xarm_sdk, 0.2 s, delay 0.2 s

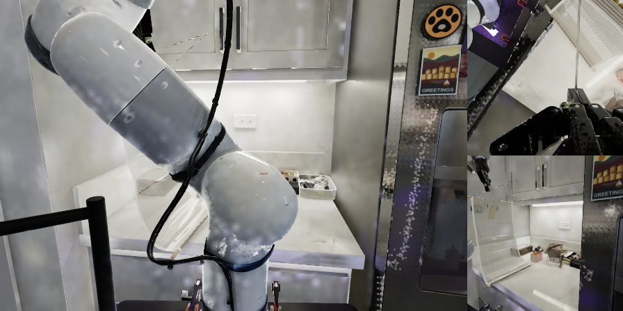R 354 227 541, -4 -30 -95, 86 48 -19, 3. Camera -408 3 414, 98 0 -21, 0 -100 0
arm.set_servo_cartesian([353.8, 226.8, 540.6, -168.8, 14.0, 122.0])
arm.set_gripper_position(29)

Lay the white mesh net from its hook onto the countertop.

arm.set_servo_cartesian([360.6, 156.3, 481.8, -170.9, 12.0, 118.9])
arm.set_gripper_position(0)
